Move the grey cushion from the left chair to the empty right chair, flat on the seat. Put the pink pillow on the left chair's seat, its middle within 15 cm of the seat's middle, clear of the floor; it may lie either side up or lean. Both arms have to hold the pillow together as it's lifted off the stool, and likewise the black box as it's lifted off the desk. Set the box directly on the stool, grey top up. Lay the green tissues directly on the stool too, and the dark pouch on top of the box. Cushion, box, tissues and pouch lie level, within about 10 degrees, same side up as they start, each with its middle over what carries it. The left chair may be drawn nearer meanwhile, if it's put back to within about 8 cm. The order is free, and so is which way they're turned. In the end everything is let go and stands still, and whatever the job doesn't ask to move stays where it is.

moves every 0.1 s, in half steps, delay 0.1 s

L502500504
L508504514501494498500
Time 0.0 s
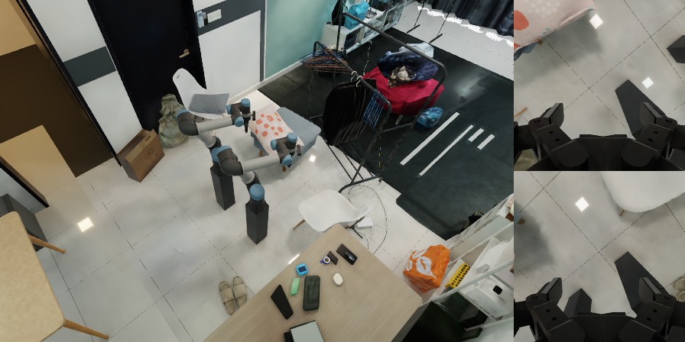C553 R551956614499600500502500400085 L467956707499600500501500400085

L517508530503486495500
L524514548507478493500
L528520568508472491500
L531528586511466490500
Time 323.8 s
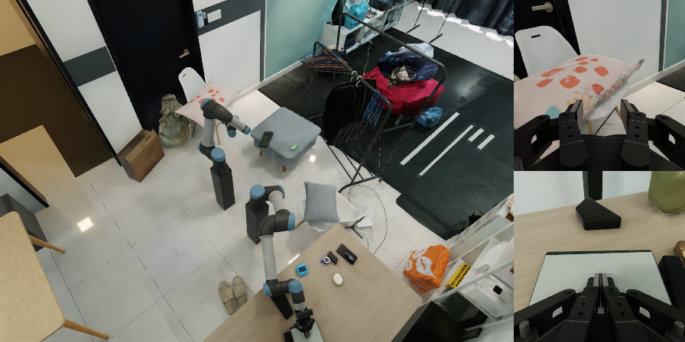C553 R562976312523554419404500472001 L416999791478525594597517518042

R499510502
R497508501
R499508502
R500508500
R497508501
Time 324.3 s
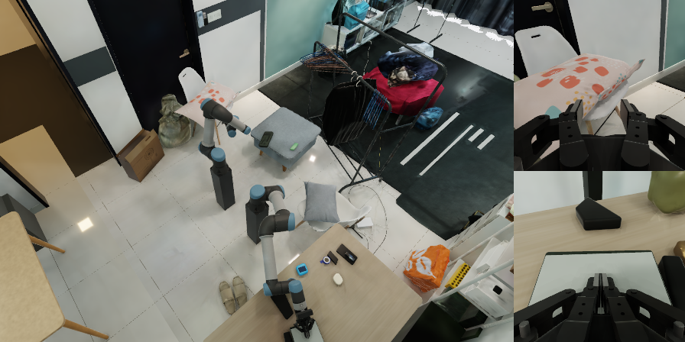C553 R562976312523554419404500472001 L416999791478525594597517518042

R497508501
R499508502
R499508502
R499508502
R497508501
R497508501
R501508503
R504508505
R507506507
R512506510
R519506515
R523506517
R526506519
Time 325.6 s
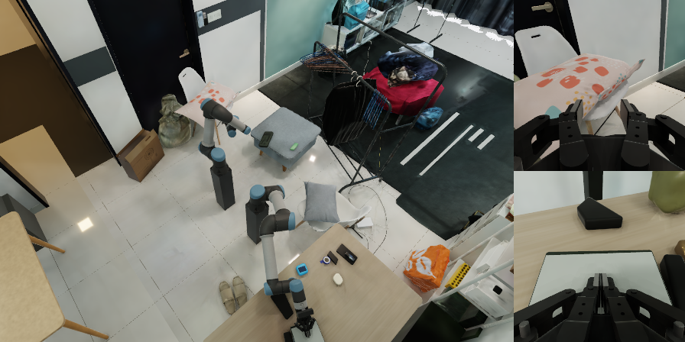C553 R563976313523554419404500473001 L416999791478525594597517518042

R526506519
R527506522
R527506522
R525504523
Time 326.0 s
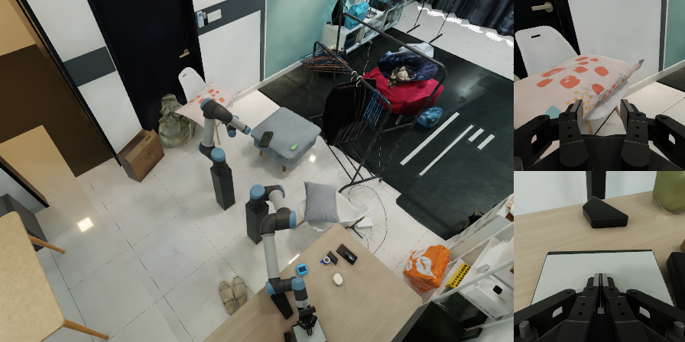C553 R567976316523554419404500473001 L416999791478525594597517518042

R524506522
R523506524
R522506526
R521506527
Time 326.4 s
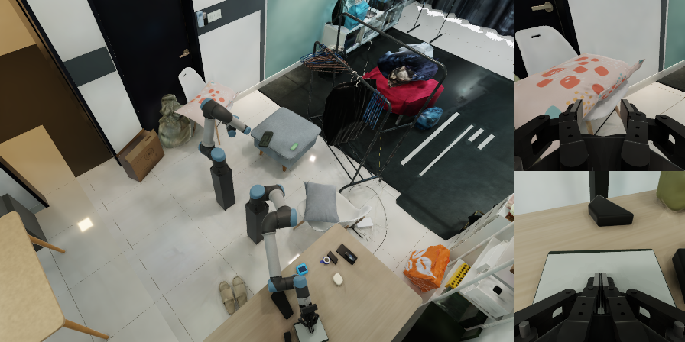C553 R569976319523554419404500473001 L416999791478525594597517518042

R519506526
R518506528
R516506527
R515506529
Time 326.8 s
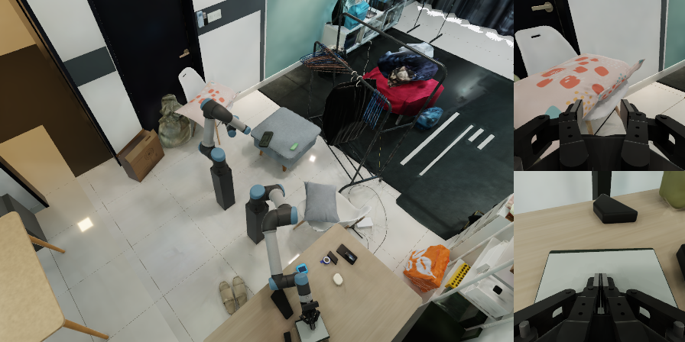C553 R572976324523554419404500473001 L416999791478525594597517518042

R513506527
R512506529
R511506528
R511504528
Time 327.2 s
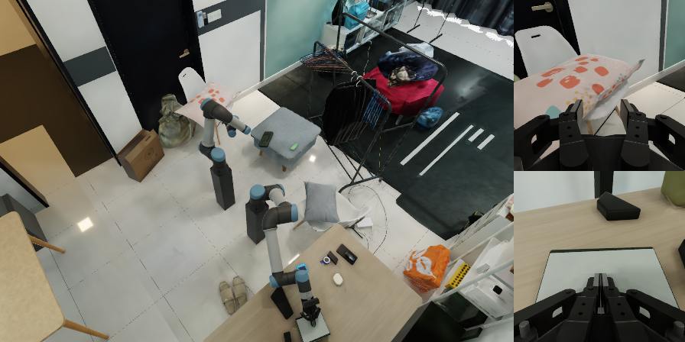C553 R573976328523553419404500473001 L416999791478525594597517518042

R510506530
R508506529
R505504529
R503506528
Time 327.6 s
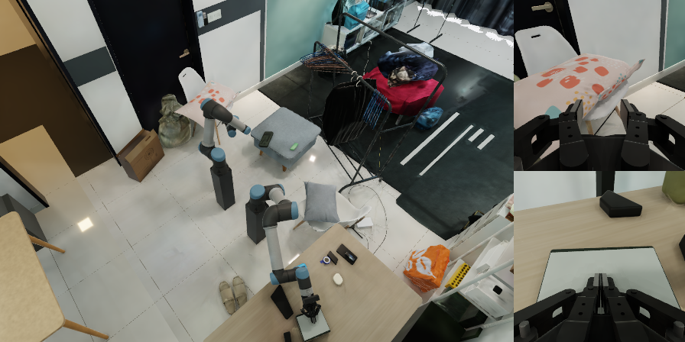C553 R573976332523554419404500473001 L416999791478525594597517518042

R505506529
R503506528
R503506528
R502506520
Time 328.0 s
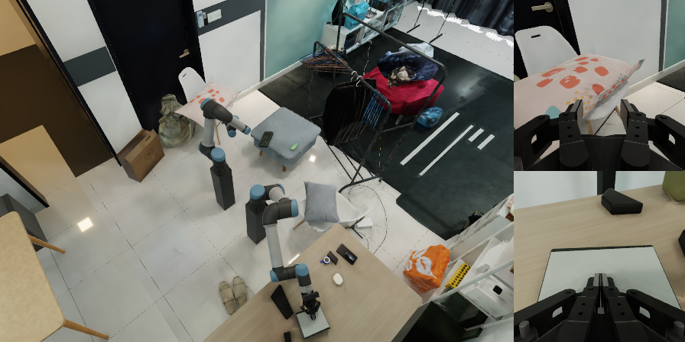C553 R573976336523553419404500472001 L416999791478525594597517518042

R503506518
R503506518
R502506520
R503506518
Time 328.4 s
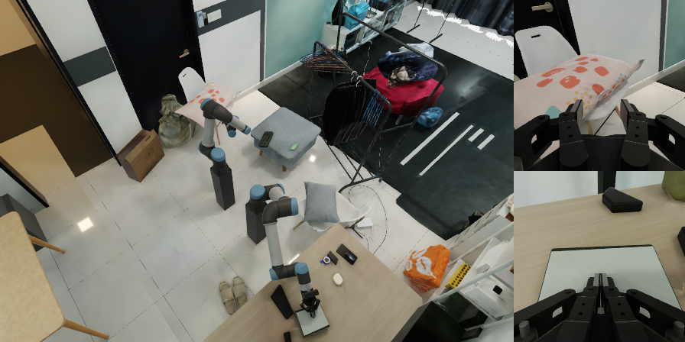C553 R573976339523553419404500472001 L416999791478525594597517518042

R501506517
R503504518
R502506515
R503506514
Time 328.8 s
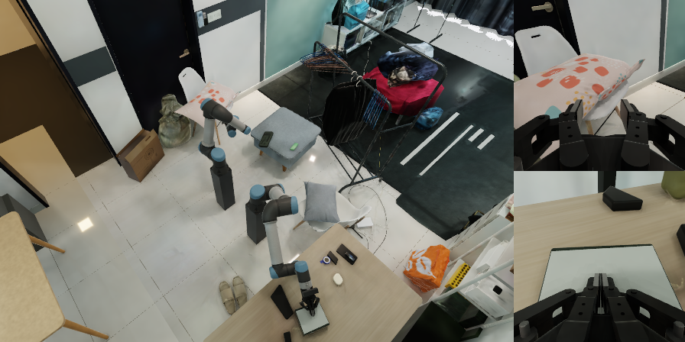C553 R573976341523554419404500472001 L416999791478525594597517518042

R501504513
R501504513
R501506513
R502506511
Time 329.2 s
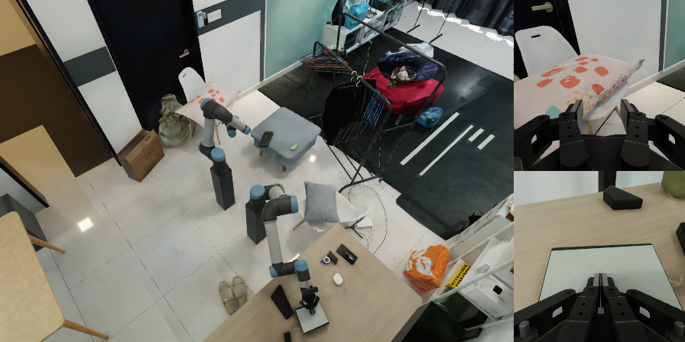C553 R573976343523554419404500472001 L416999791478525594597517518042

R502504511
R504504509
R504506509
R504506509
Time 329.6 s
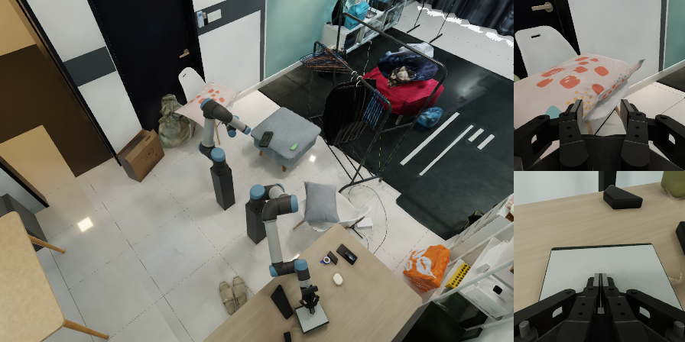C553 R573976344523554419404500472001 L416999791478525594597517518042

R502504511
R502504511
R502504511
R502506511
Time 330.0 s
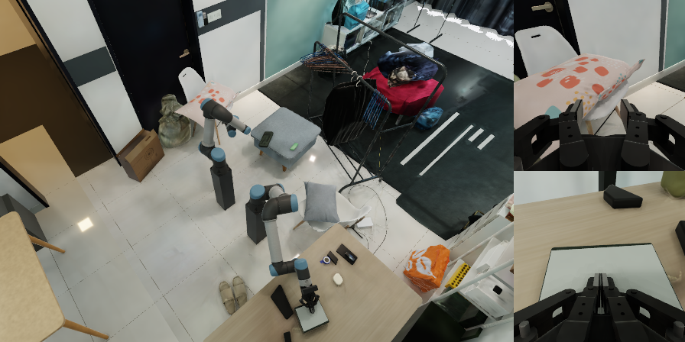C553 R573976345523554419404500472001 L416999791478525594597517518042

R502506511
R504504509
R502504508
R503506507
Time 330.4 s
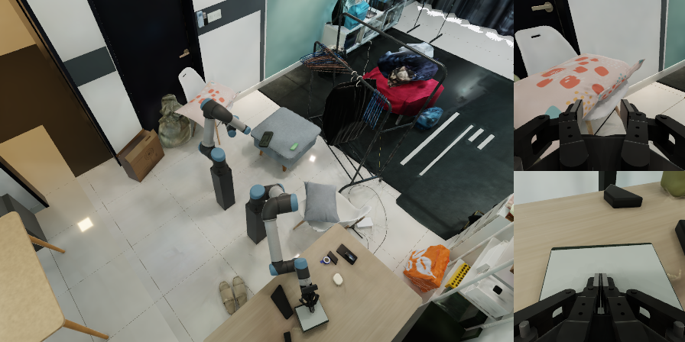C553 R573976346523554419404500472001 L416999791478525594597517518042

R503504507
R502504504
R502506504
R502506504
R502504504
R502504504
R502506504
R502504504
R502504504
R502506504
R502504504
R502504504
R502494504
R502476504
R502466504
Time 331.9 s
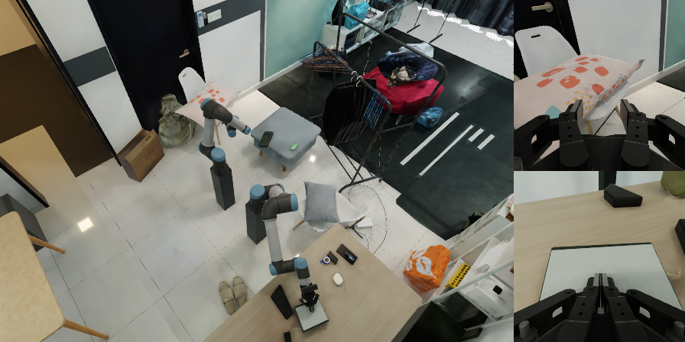C553 R573975346523554419404500473001 L416999791478525594597517518042

R503470502
R503480502
R503486502
R503486502
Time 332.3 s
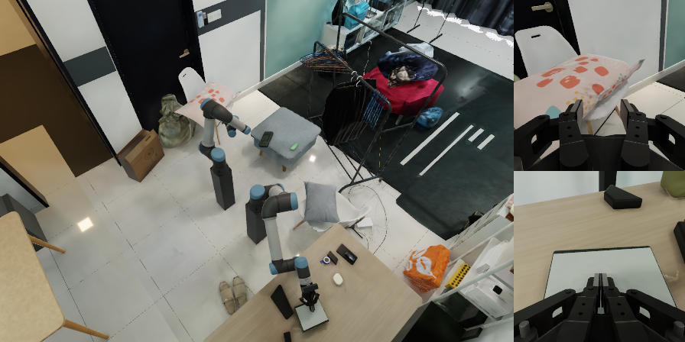C553 R573973346523555420404500472001 L416999791478525594597517518042

R502488501
R502488501
R502490501
R502492501
R500494500
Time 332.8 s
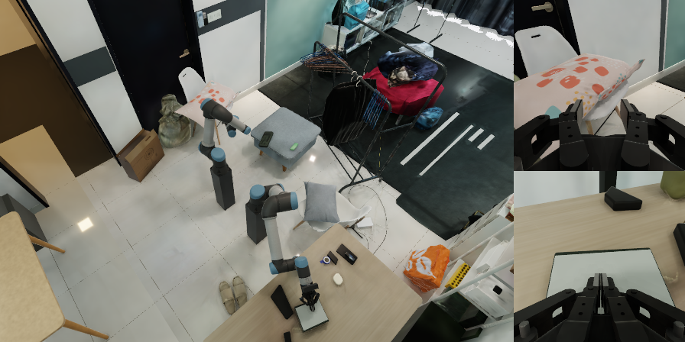C553 R573972346523555419404500472001 L416999791478525594597517518042

hold
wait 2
R497502498502496501499
R485508493506490506499
R470516488510478511499
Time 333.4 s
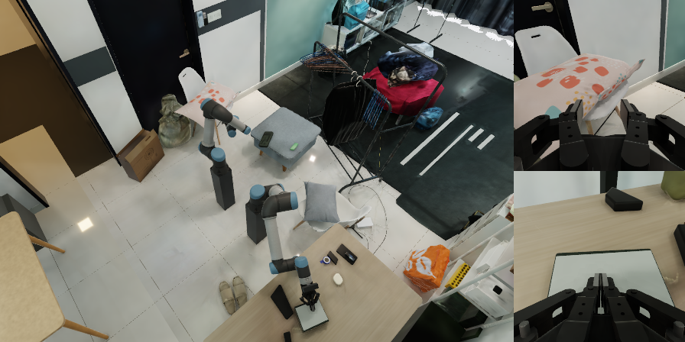C553 R573972346524555420404500471001 L416999791478525594597517518042

R450522485513468513499
R436522485513458513499
R424518490512454510499
R419510494510450506499
